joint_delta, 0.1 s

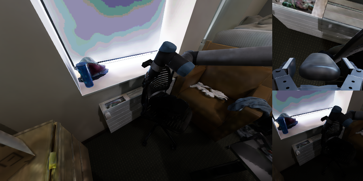R joints -140 -32 48 -125 -88 0, 612 695 105, 24 24 -94, 65 -76 -3, 66. Camera 119 874 488, 74 -15 -65, -18 -98 2

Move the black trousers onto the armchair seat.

R499490507504500499519
